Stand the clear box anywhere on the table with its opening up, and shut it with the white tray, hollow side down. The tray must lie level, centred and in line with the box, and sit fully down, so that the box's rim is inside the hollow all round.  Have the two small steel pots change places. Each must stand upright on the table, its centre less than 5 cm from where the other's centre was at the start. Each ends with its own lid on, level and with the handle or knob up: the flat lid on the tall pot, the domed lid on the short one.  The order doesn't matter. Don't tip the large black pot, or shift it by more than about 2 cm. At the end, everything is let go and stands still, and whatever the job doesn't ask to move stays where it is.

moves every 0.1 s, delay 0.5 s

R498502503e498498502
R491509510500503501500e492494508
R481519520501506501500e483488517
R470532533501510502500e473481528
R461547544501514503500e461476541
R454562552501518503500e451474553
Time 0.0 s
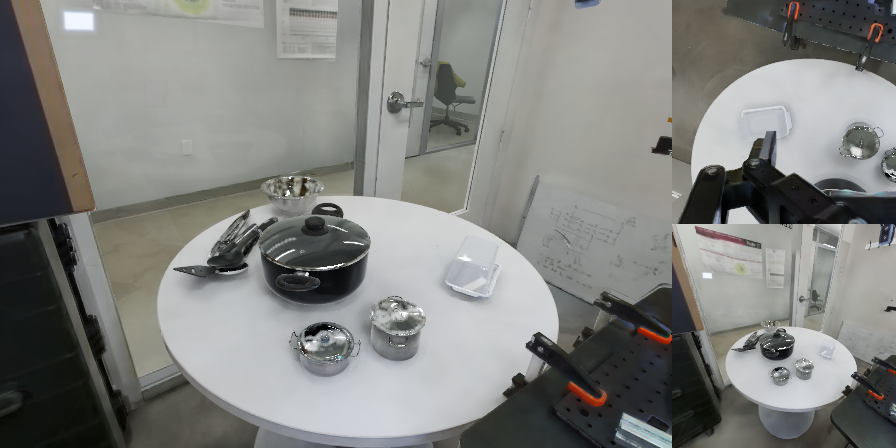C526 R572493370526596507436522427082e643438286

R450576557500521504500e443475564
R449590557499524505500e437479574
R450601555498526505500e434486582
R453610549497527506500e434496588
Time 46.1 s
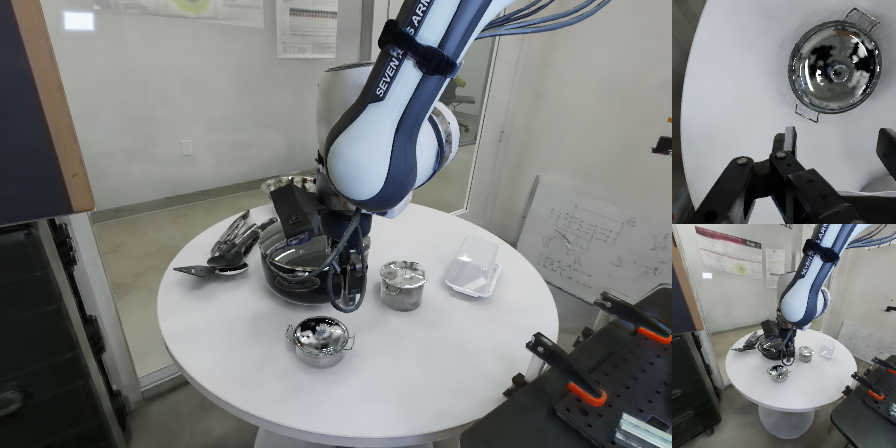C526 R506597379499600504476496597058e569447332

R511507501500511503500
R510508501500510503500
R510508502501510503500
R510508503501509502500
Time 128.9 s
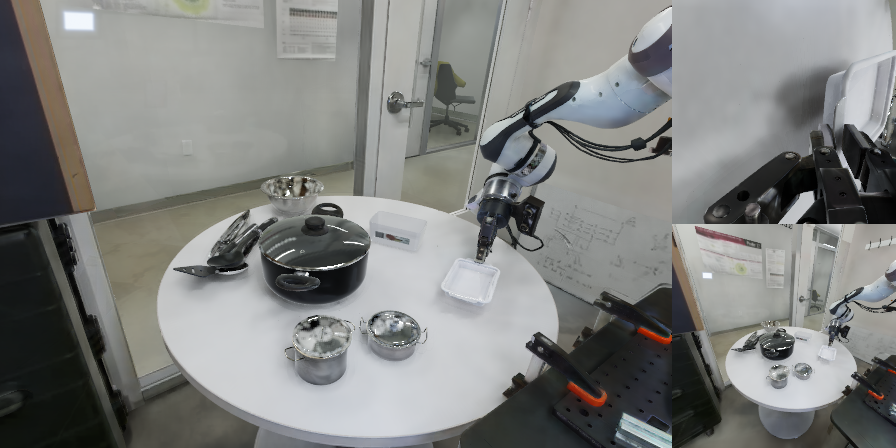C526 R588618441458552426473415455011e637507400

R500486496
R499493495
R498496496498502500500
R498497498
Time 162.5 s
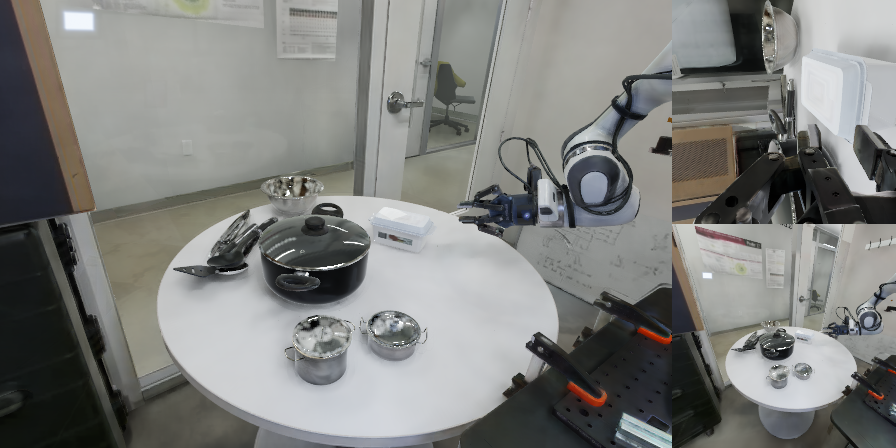C526 R581599468415528544525596486027e652476388

R500502500
R501503501
R501502501
R501502501
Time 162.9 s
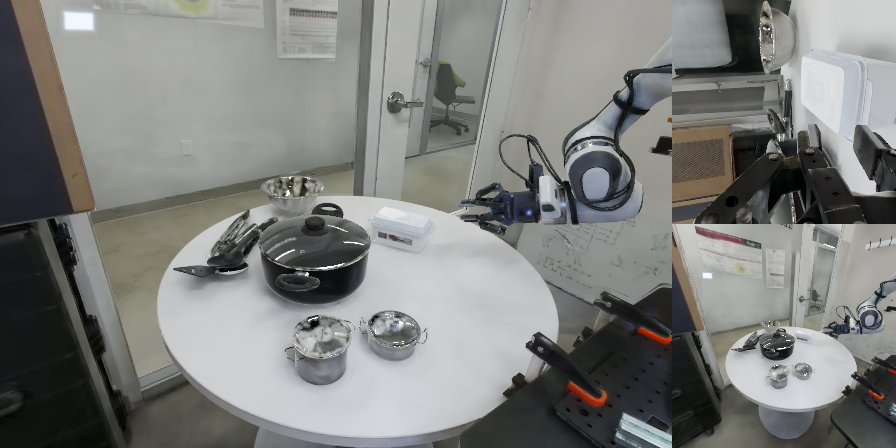C526 R581597468416530545527595487027e651474387

hold
hold
hold
hold
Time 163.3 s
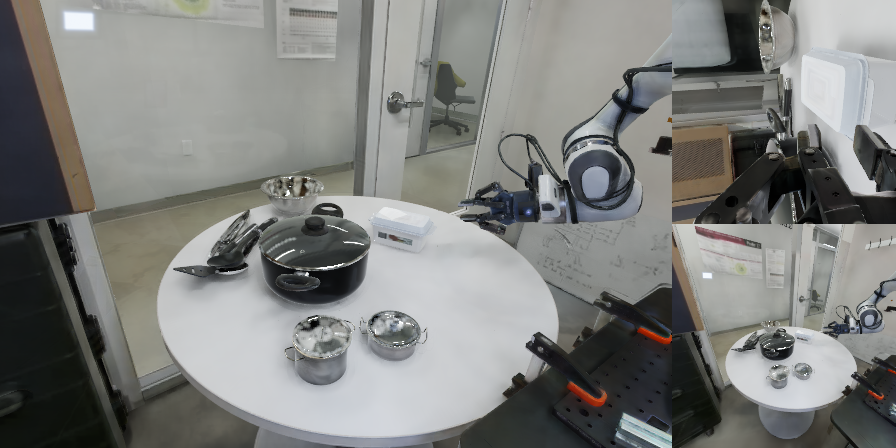C526 R581597468416530544527595486027e651473387

hold
hold
hold
hold
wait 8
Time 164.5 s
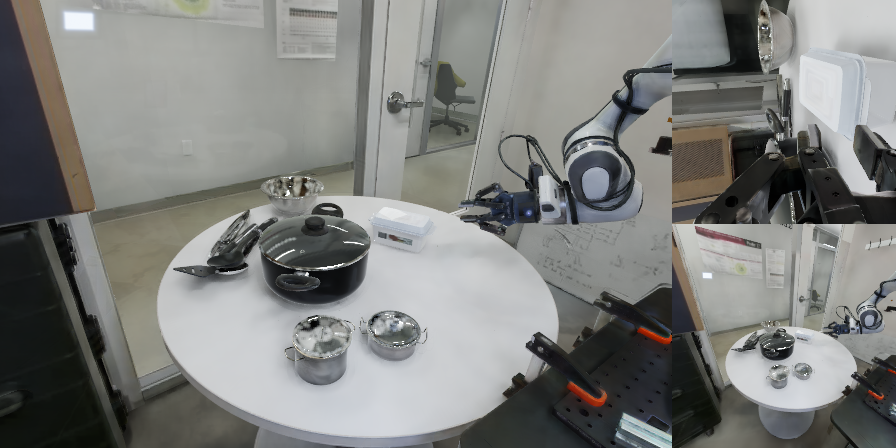C526 R581598468416531544527595486027e651473387

hold
hold
hold
hold
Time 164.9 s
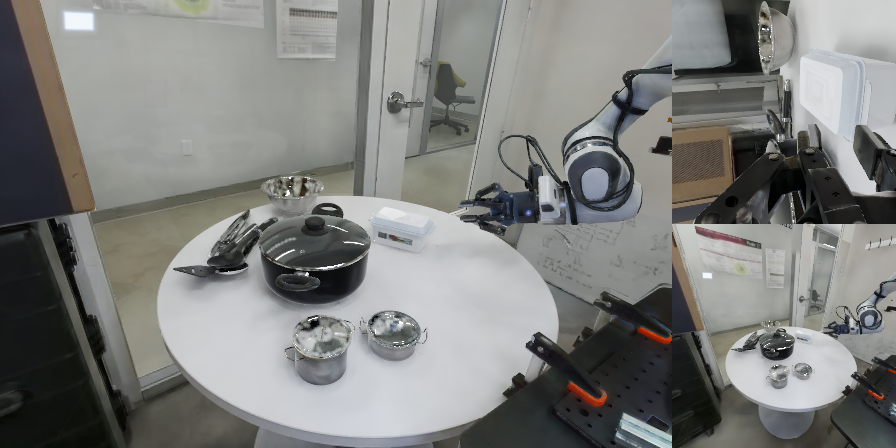C526 R581598468416530545527595486027e651474387

hold
hold
hold
hold
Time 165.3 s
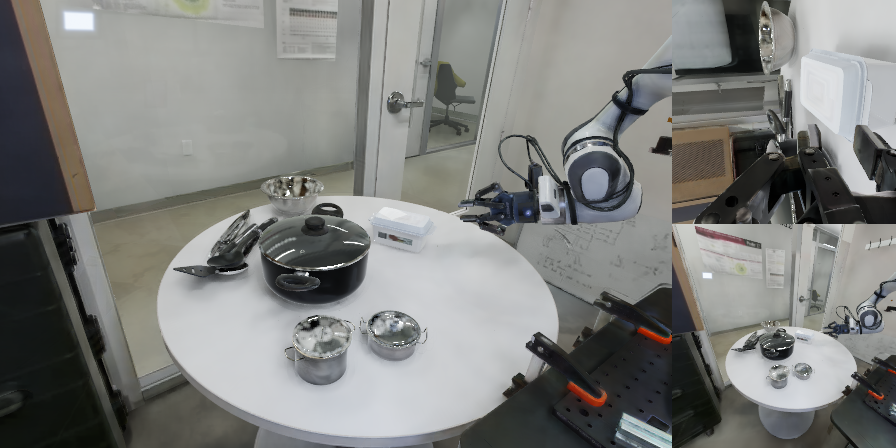C526 R581598468416530545527595486027e651474387

hold
hold
hold
hold
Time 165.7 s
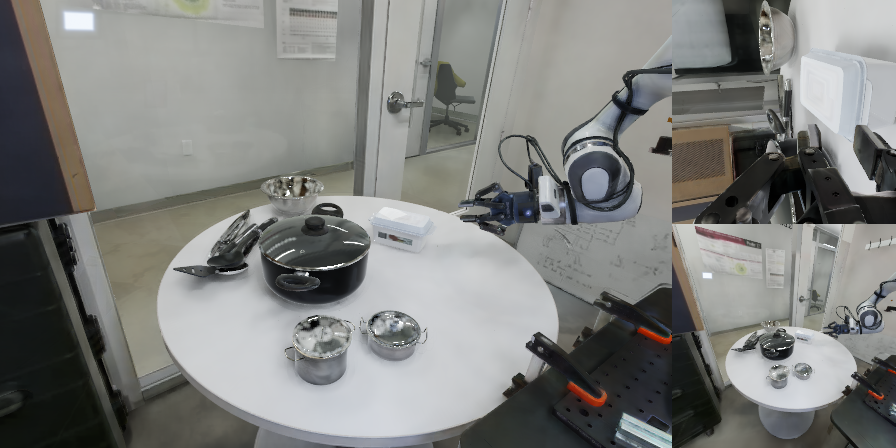C526 R581598468416530544527595486027e651474387

done
